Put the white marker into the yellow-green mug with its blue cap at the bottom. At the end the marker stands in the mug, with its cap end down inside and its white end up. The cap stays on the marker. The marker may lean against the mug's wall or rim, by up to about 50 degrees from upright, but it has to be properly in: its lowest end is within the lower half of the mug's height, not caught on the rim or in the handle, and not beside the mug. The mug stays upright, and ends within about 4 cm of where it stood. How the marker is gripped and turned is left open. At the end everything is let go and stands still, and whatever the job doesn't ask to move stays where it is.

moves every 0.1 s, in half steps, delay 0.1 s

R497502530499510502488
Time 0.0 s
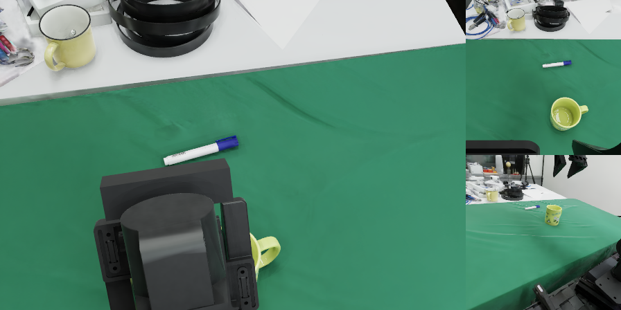C556 R491627300486564576598500519074

R496506562497520500488
R488518609497534500495
R484536638496546502506
R482556647498554503500
R484562648500558503500
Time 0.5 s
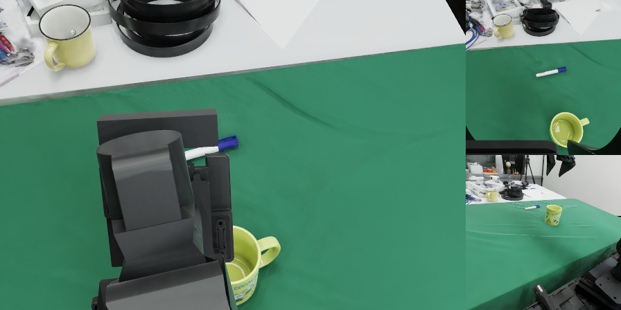C556 R488629316496565576600501505061

R484570641506558502500
R481574638510558500500
R478588629513558500500
R477598623514558501500
R477612610517556500500
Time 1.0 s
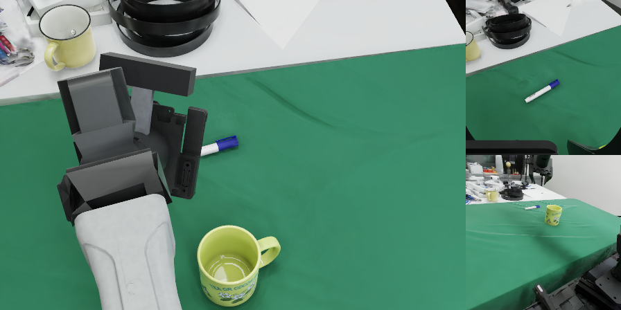C556 R481646346522563575596501471061

R478622602518556499500
R479632587522554497500
R478638579525554496500
R484626558524546498500
R488610546522540497500
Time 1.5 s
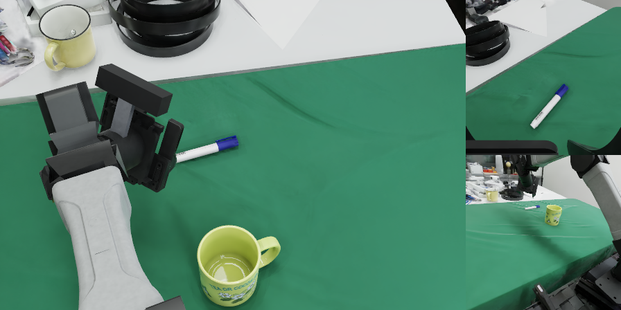C556 R474672364545554571583504445061

R497580528520532497500
R502554521518526499500
R504532511513518500500
R504522505508512499500
R503520502504508498500
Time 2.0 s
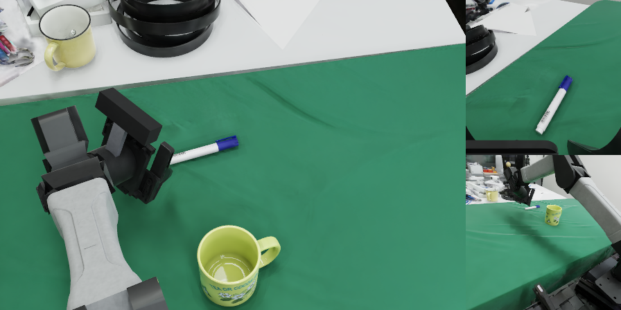C556 R474680368554548570576510435061

R501526498
R500528497
R501532496
R499532494
R500524493
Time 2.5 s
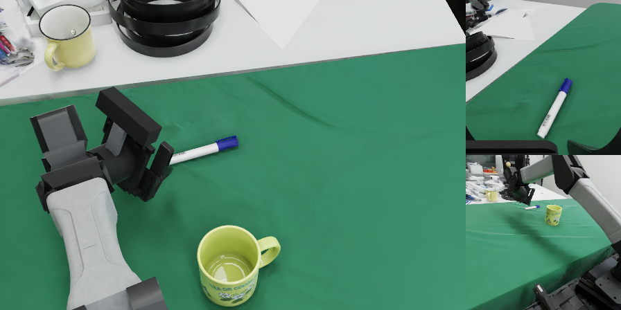C556 R474681368556546569574510434061

R501512496
hold
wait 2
R518504516495496496500
R532510534493492492500
R544516548492490491500
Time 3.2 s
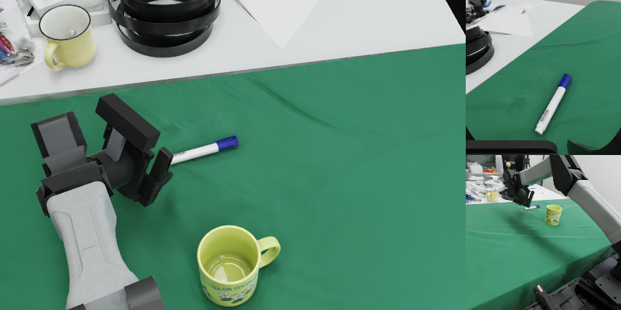C556 R473683369556546569575509434061

R554526551487488490500
R553534543489488492500
R540536530489488494500
R520540517491490496500
R505538516496490499500
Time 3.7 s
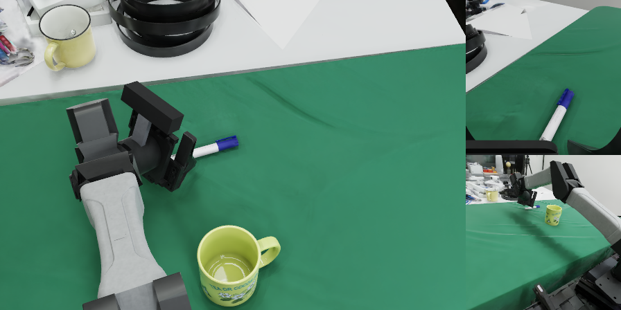C556 R483687376557546568576502435061

R496532515497492500500
R494526511499492502500
R494516511499494502493
R495516506498494503493
R496516505496494502487
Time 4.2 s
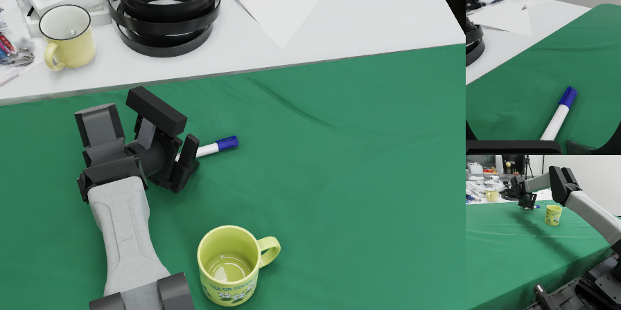C556 R484691378556546569577501436054

R496516502496494502487
R496516502496494502487
R496514502496494502487
R498514499496494502487
R498516499496496502487
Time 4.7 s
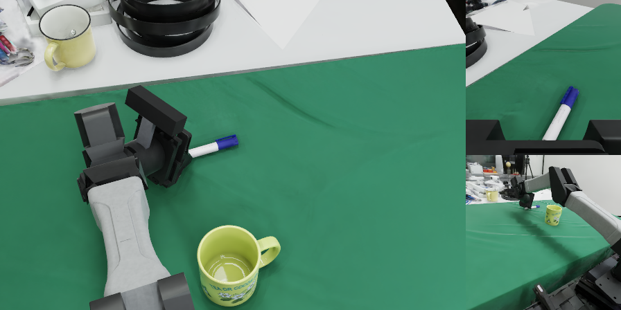C556 R483691378555546570578502437022

R500514497497496500491
R503514492494498498487
R503514492494500498492
R503514492496500499495
R503512492496500499495
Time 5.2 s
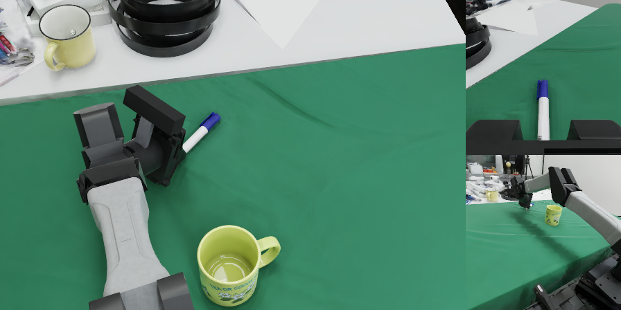C556 R482691379554545571579503439012

R501484498499500502490
R500454503505500504490
R498434506508500503490
R498412509511500506490
R497404510512500507490
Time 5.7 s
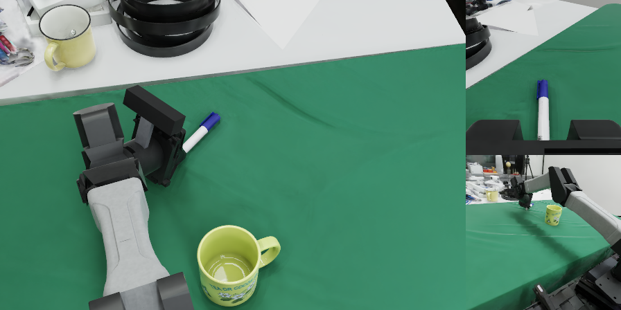C556 R482691379554545571579503439012

R497398510515500506490
R498400513516502505490
R499400514516504505490
R498402519519504504490
R498400519519504504490
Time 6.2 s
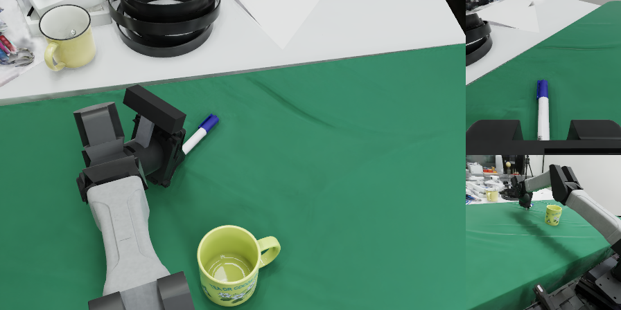C556 R482691378552548571580501440012

R499400522521504506490
R499402522521504506490
R497404520521504506490
R498414519519504504490
R500442513515504504490
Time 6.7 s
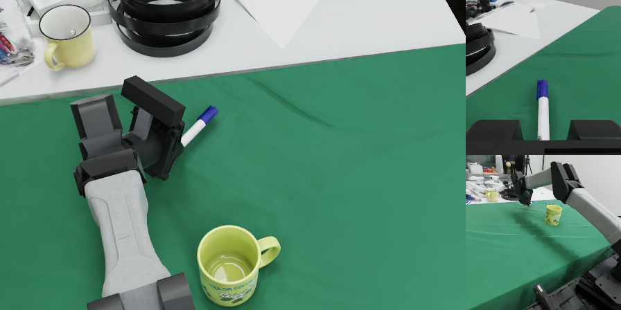C556 R481681380551545573580507440012

R504478505507504500490
R506514499
R504534495495502496490
R504534495495500496490
R502534497494500498490
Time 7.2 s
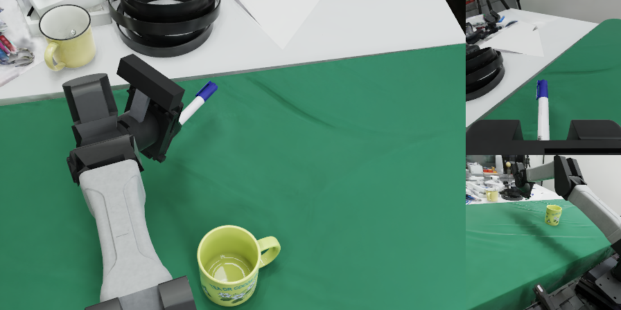C556 R481674381552541575579511439012

R501534496494500498490
R501532496494500498490
R501530496494500498490
R501526496
R500516497
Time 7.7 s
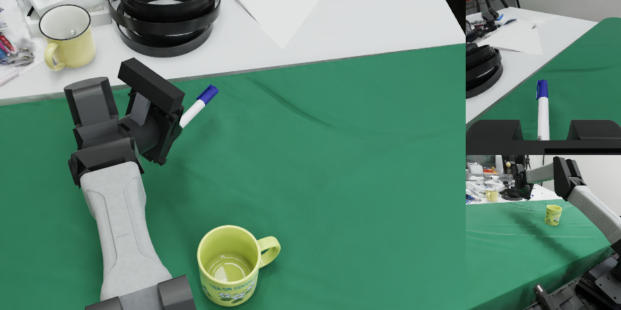C556 R481677381552542574579510439012

R500506497
hold
hold
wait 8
R511468486494496511490
R522440474489494522490
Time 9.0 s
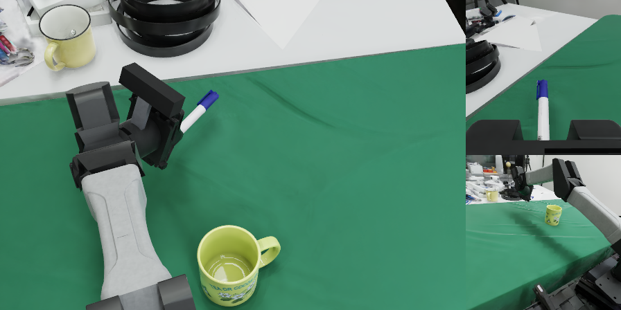C556 R482679380553543573579509439012

R535396444479490537490
R544340428481492551490
R544316403481496561490
R530324384482498564490
R512366358473498565490
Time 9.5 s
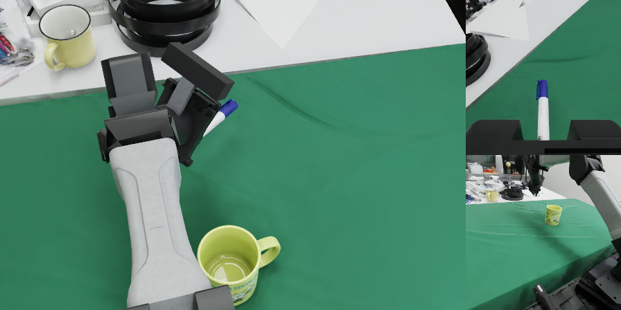C556 R493657366539564566575519437012

R498410340465496563490
R489444326456498565490
R481454316453502565490
R480460317452508564490
R477460322450512563490
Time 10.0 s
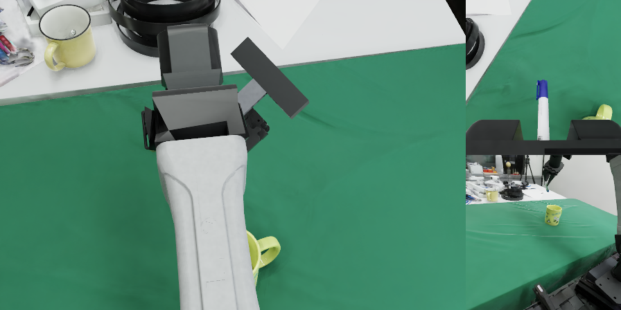C556 R495642336514587547564529428012

R473470350455514556490
R471484373458514549490
R471490406465510539490
R474488428474508531490
R480480457489506522490
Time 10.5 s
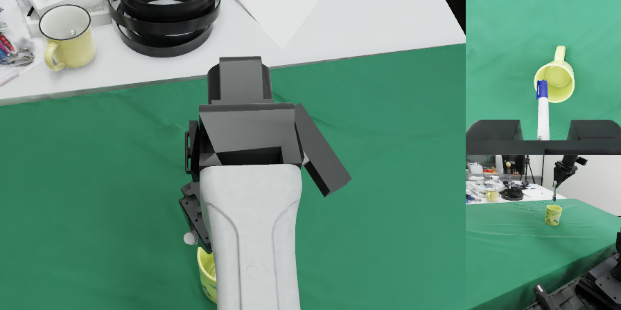C556 R493641314494597522550522416012

R485478476496504515490
R490474490503502510490
R492474497506500509490
R494474501507500508490
R494474501508500506490
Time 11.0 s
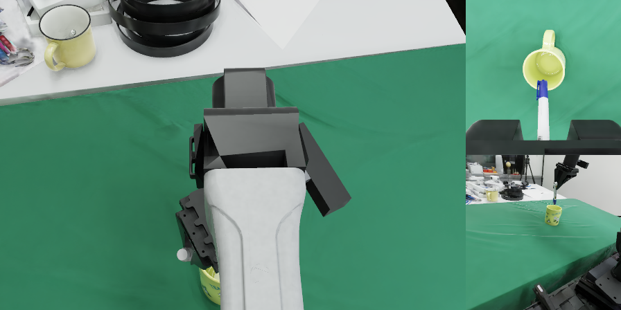C556 R492641311491598517547520414012

R496476502506500505490
R498480503508500503490
R499488504
R500494503
R501500506
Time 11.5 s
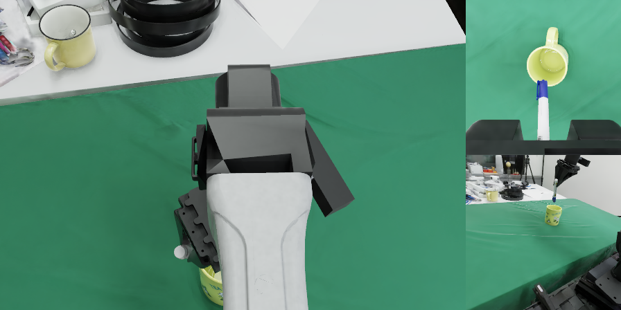C556 R492638310488597520547523415012

R501502506
R501502506
R501502506
R500502503
hold
hold
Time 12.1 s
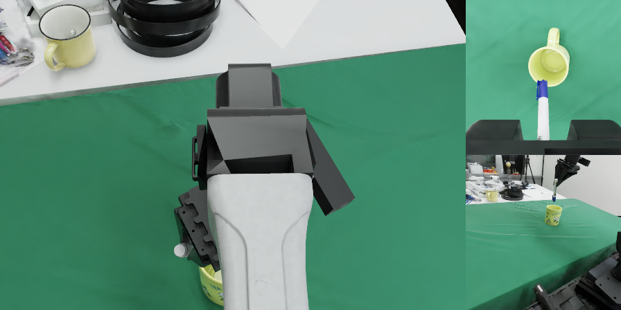C556 R492638311488597521547524415012

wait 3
R505520506493498500490
R512538514488498499490
R519564522484496498490
R525588526478492499490
R524600528476490499490
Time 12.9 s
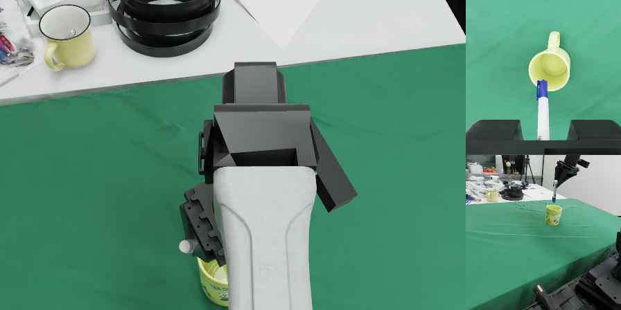C556 R494643313488598517546521414012

R523598530476488499490
R518590529478488499490
R514586525478486499490
R511574516481488498490
R510566507483490500490
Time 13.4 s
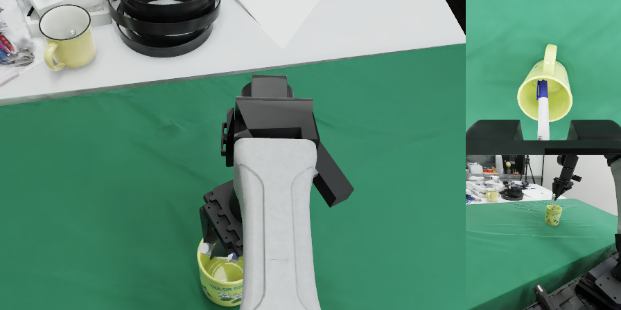C556 R497659320489599505551510414012

R508552496486492499490
R508540496490494500490
R505530496493496500490
R505526496493496500490
R504526495493496500490
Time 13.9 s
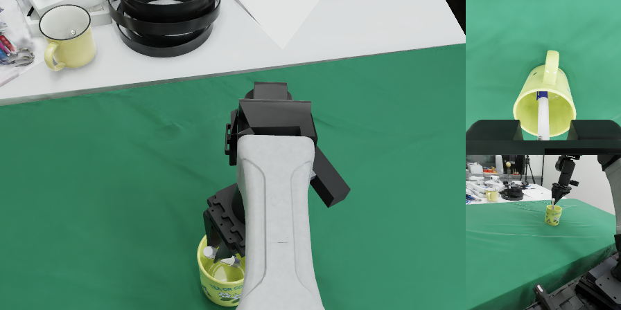C556 R498662320489599502552508415012

R504526495491496498490
R504526495491496498490
R504526495491496498490
R504524495493498500490
R504514495
R502502497
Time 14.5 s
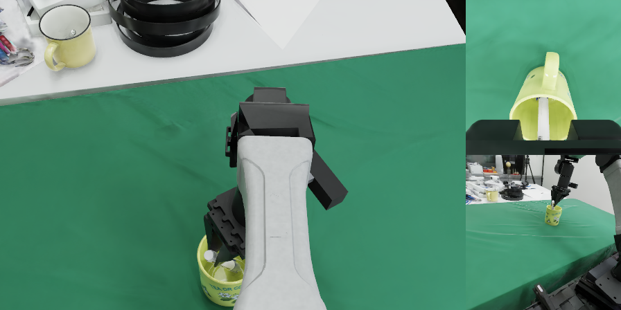C556 R498666320489599499553505415012

hold
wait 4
R500500500500500500518
R500500500500500500518
R500500500500500500517
hold
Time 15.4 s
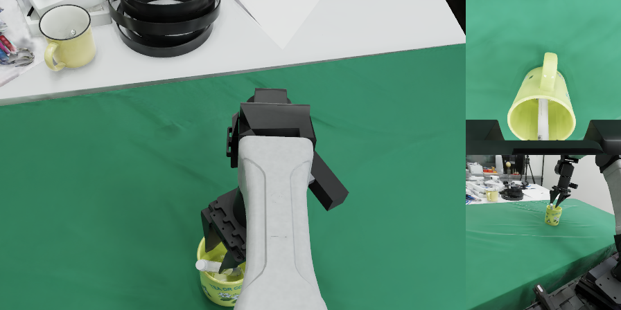C556 R499666319489599498553505415030

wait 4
R498486499503500500500
R500470497506502499500
R499448494510504500500
R499424492517506500500
R498402489522506501500
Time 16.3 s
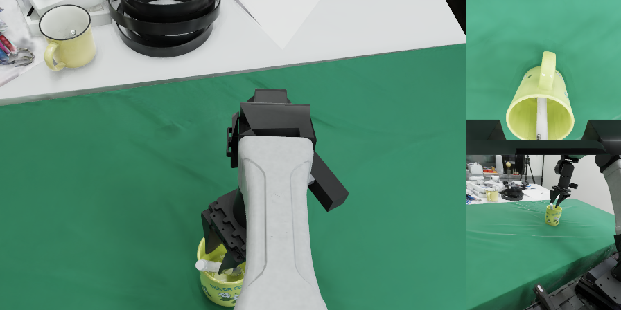C556 R499664319489599499553505415029

R498392486524508501500
R496408485522508501500
R496430485516508502500
R495460486508506503500
R497478490503506502500
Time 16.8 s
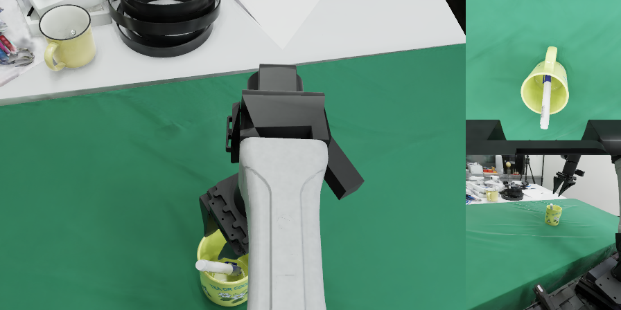C556 R499649317489599512551516416029

R496486492
R496488492
R496486492
R496486492
R496484495
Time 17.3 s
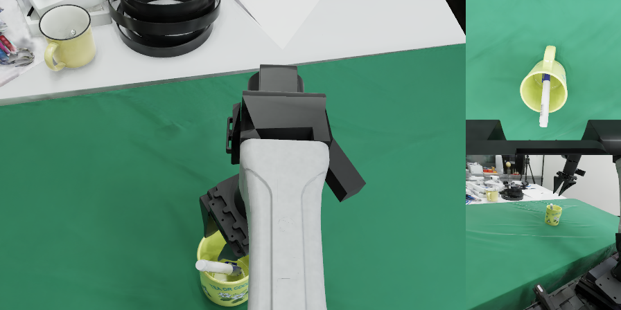C556 R499649317489599511550515415029

R497484498
R497488500
R497496500
hold
hold
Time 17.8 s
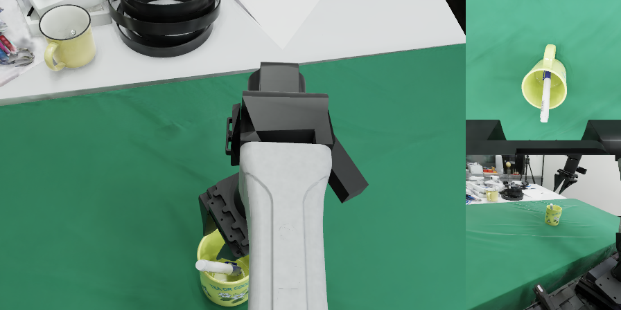C556 R498647316489599513549517415029

hold
hold
hold
hold
hold
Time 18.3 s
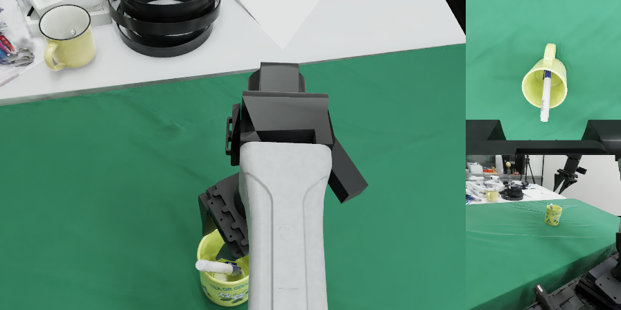C556 R498647316489599513549517414029

hold
hold
hold
hold
hold
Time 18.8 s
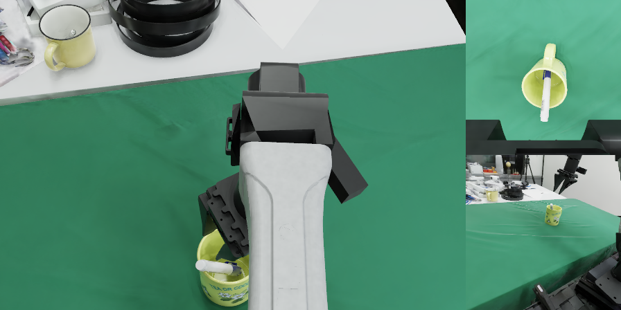C556 R498647316489599513549517414029

hold
hold
hold
hold
hold
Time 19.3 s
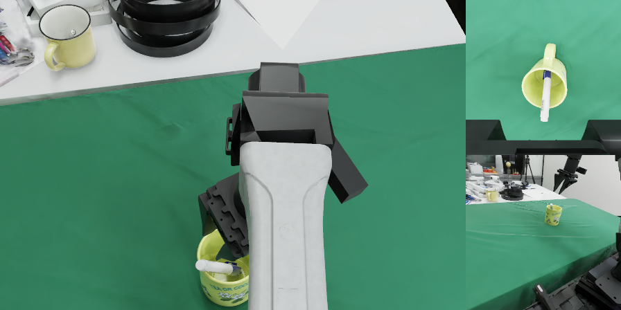C556 R498647316489599513549517414029

done
